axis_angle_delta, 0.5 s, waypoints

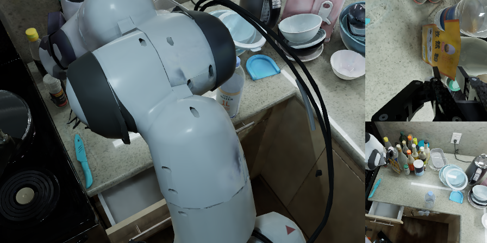R 627 336 217, 28 13 -95, 96 6 29, 29. Camera -118 73 1030, 55 0 -83, 1 -100 0

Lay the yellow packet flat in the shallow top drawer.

position: 2.9 1.4 -1.3; rotation: -0.37 0.25 -0.89 3.9; gripper: 2.9
